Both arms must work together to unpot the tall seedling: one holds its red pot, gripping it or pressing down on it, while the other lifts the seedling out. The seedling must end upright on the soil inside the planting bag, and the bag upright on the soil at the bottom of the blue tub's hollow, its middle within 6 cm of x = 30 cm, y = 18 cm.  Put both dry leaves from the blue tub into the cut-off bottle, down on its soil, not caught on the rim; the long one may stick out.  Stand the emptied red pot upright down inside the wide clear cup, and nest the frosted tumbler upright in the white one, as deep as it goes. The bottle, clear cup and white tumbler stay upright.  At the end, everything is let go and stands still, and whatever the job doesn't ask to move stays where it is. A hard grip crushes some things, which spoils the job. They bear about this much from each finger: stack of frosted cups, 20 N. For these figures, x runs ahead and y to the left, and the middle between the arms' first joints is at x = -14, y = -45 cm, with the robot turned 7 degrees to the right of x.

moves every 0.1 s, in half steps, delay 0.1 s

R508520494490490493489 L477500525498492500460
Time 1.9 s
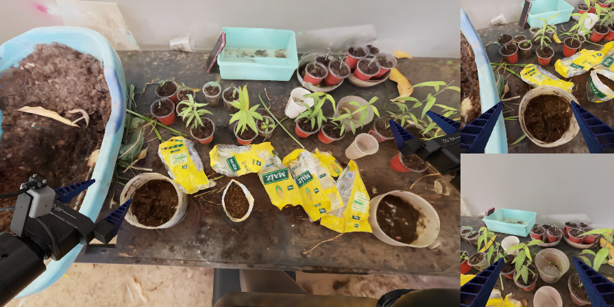C571 R609608315477525594597501524104e628620194 L430612270536558573591497458104e424569157

R519540491479482487489 L453498547494484500460
R537560488469478480493 L430498570490476501460
R537568484465472476500 L413498583490472501460
R539568484465470476500 L411498589490472501470
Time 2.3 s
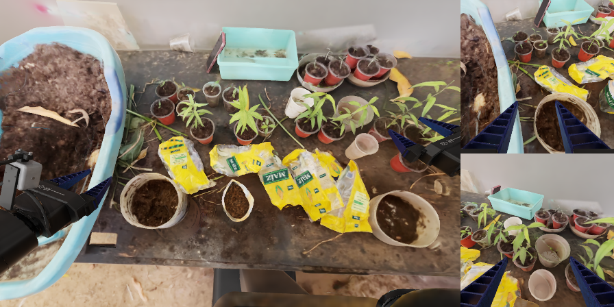C571 R613617312467543584592496539093e637612196 L420612281526561575596495471050e417563166

R535570486463470476500 L407498589490470501486
R533570488463472476500 L409502589490468501500
R527570489463470476500 L407508589488468501500
R514570497463470478500 L413524587488468503500
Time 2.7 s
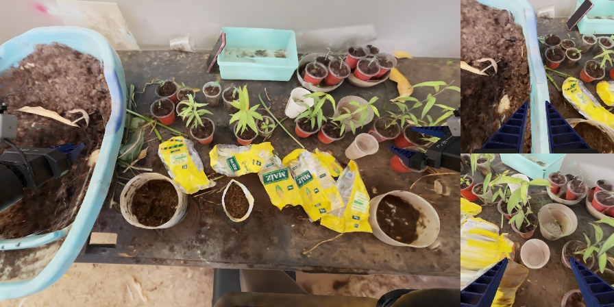C571 R619632309461569561580493560093e645599206 L401612299509567574600493493028e410553186

R504568504463470478500 L413534587488466503500
R491556510469476480500 L424560578488466501500
R487544513477480483500 L428576572488466501500
R491522510488488491500 L439594559486468501500
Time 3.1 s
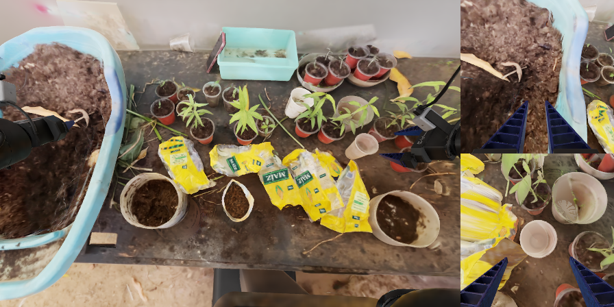C571 R619645310463586534565498576093e646592223 L385621317491573568598494518028e408549211

R496508504 L447598555488470501500
L458586540490476501500
L462566530492480504500
L475534515496488502500
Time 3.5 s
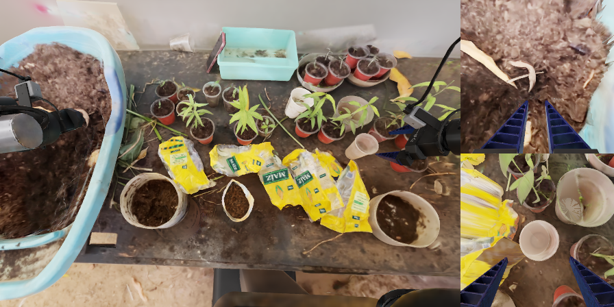C571 R618646310464588531563499578093e644592227 L376639328479578559593497537028e412552232

L492510504
L496498500
hold
hold
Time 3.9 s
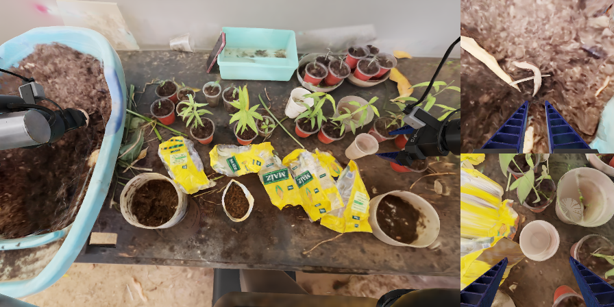C571 R618646310464588530563499578093e644592227 L374642329477578557591497540028e414555237

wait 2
R492522508502500502500 L493514512
R483542517504502504500 L487530525500498502500
R479550517 L486538529
R481546515500500502500 L486534529500498504500
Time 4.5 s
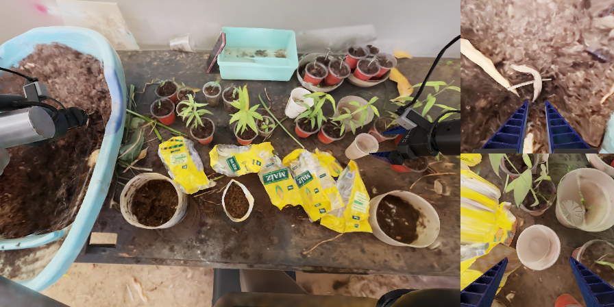C571 R616652313463587532563499577093e642595228 L373646332476578557591498541028e415558241

R483534513 L485530521
R487526509 L489526517
R494512506 L489518511
R498504502 L493514510
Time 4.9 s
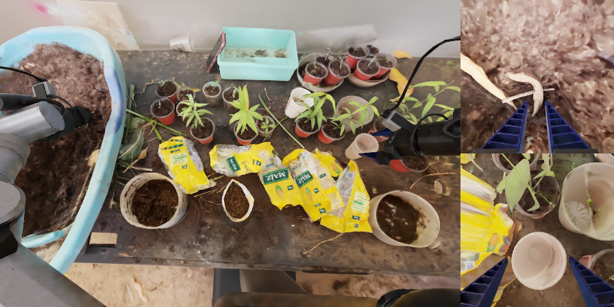C571 R613659315462587532563499578093e640599230 L371651337475578557591499541028e418566247

R502498502502500500495 L498508506500500500495
R502500502502500500495 L500504502500500500495
R500500500500500500494 L500502500500500498494
R500498500500500500494 L502502500500500498494
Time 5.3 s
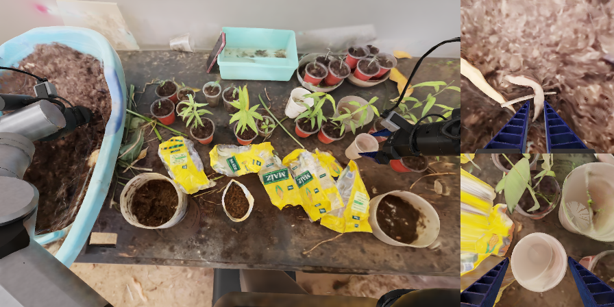C571 R613659315462587532563499578088e640599230 L370652338475578557591499541023e419569248

R500498500500500500494 L502502500500500500494
R500500500500500500494 L502502500500500500494
R500500500500500500494 L500500500500500500494
R500500500500500500494 L500500500500500500494
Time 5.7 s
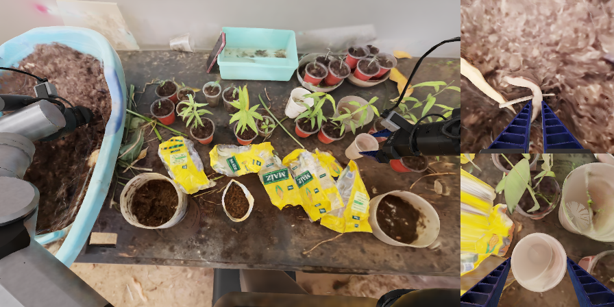C571 R613659315462587532563499578080e640599230 L370652338475578557591499542017e419569248

R500500500500500500494 L500500500500500500495
R500500500500500500494 L500500500500500500507
R500500500500500500495
R500474500500500500495 L502476496
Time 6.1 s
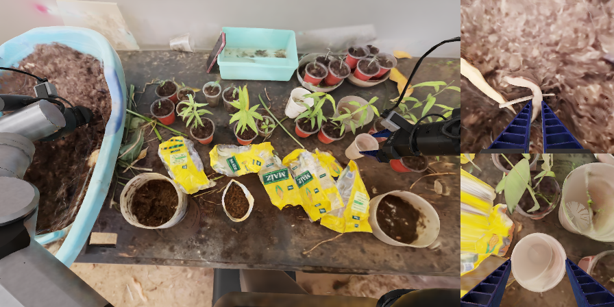C571 R613659315462587532563499578077e640599230 L370652338475578557591499542016e419568248

R500446500500500500507 L504454492
R500422506502502500500 L505438486
R498418506 L513440481498500500500
R498398506502506500500 L524426463494500498500
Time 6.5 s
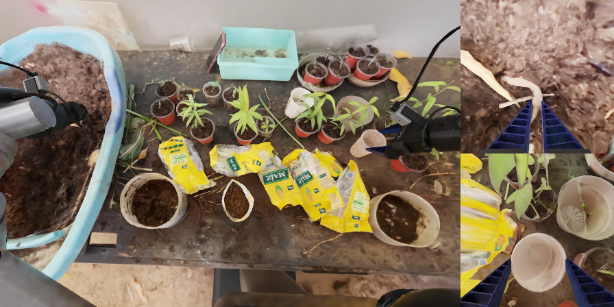C571 R613648315462587532564500577077e641594231 L371643335474578557591499542017e417560244

R498380508502508500500 L533414450490500495500
R495370510502508500500 L541406440490500493500
R494372508502510500500 L549406439490502493500
R487372515502510498500e503422526 L562418433492502494500
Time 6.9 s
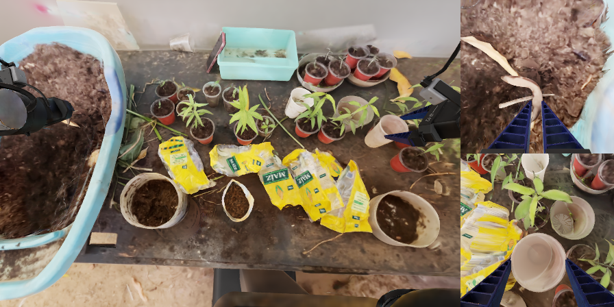C571 R612624316464587534569500572077e643584235 L377626323476583550590500543017e413548231

R481374521502510498500e496414534 L576428432492502494500
R464394538502512498500 L592452429490504493500
R443410553502512500500 L598466431490502495500
R420440568500510500500 L600486427490502495500
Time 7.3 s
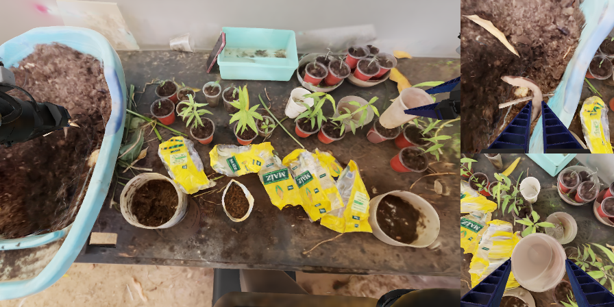C571 R607601322468587538575499566077e639570244 L392614308479588543590500543017e409547216

R411462579500510500500e430452572 L604494430490504495500
R405486581500508500500e424456564 L602502428490502495500
R409494583500510500500 L602500428490502495500
R405506581498510500500 L600504425490502495500
